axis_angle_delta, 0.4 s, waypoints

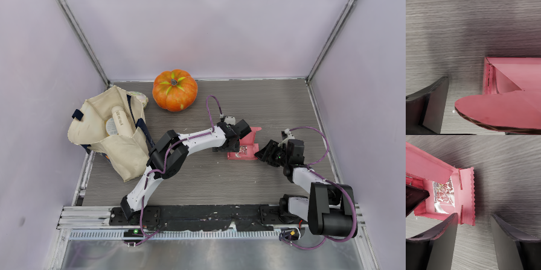R 258 -242 30, 70 37 -61, -6 -82 -56, 45. L 301 -75 20, 46 1 -89, -2 -100 -2, 66. Camera -168 12 962, 50 1 -87, -1 -100 -2

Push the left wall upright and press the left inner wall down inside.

right position: 2.2 1.0 0.6; rotation: 0.29 -0.54 0.79 2.0; gripper: 4.6
left position: 0.0 0.1 -0.6; rotation: 0.17 -0.49 -0.85 0.4; gripper: 6.6
